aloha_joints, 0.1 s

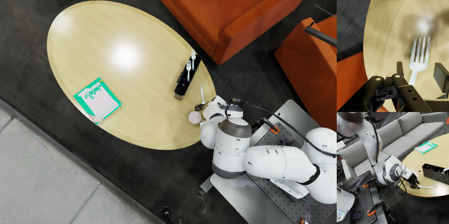R joints 43 76 -32 -127 -10 208 82, 489 -18 30, 34 -28 -90, 62 79 -1, 46. Camera 355 403 1536, 16 -15 -97, -70 -71 0
[0.758, 1.322, -0.557, -2.219, -0.173, 3.634, 1.436, 0.52]

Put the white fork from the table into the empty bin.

[0.732, 1.345, -0.545, -2.189, -0.166, 3.641, 1.432, 0.52]
